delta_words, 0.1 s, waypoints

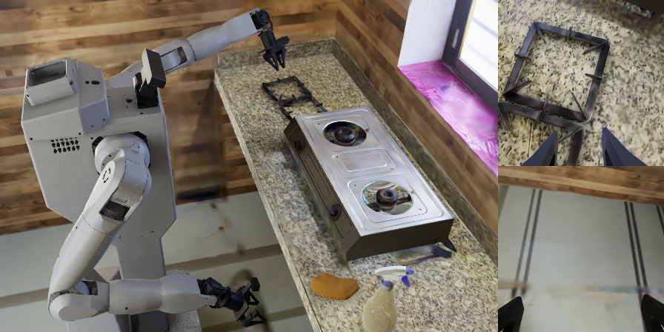R 35 1597 1162, 77 62 10, 25 -16 -95, 89. L 129 1169 2069, 39 78 -48, -77 0 -63, 33. Base. Camera 1361, 0 64 77, 100 0 0

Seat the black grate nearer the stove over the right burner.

R down 1 tipaway 0 L right 0 tipleft 1 open 1 B515497500
